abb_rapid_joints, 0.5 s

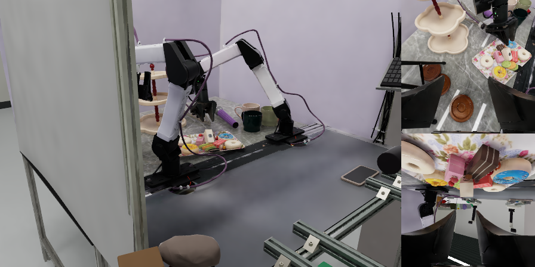R joints 40 122 94 -78 -33 55, 183 -4 108, -51 27 -82, -35 -93 -9, 42. L joints 26 73 65 -77 70 83, 250 270 247, 45 -83 -34, -88 -48 0, 87. Camera -881 879 583, 73 -58 -36, -62 -78 0
T_ROB_R: MoveAbsJ [39.7,122.2,94.1,-77.8,-32.5,55.2], vmax, fine, tool0;
T_ROB_R: g_MoveTo 42.3;
T_ROB_L: MoveAbsJ [25.9,72.6,64.8,-76.6,69.8,83.1], vmax, fine, tool0;
T_ROB_L: g_MoveTo 87.2;

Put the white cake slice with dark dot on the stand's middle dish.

T_ROB_R: MoveAbsJ [41.9,123.9,86.0,-65.9,-33.2,57.8], vmax, fine, tool0;
T_ROB_R: g_MoveTo 41.6;
